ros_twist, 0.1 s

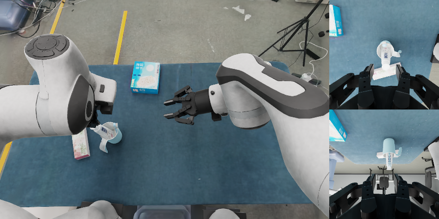R 391 -9 273, -4 86 -50, -100 -6 -1, 38. L 349 229 297, -1 10 -100, -100 -3 1, 45. Camera 148 -15 866, 38 3 -93, 6 -100 -1

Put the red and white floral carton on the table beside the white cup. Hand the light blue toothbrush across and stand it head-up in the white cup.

finished: true
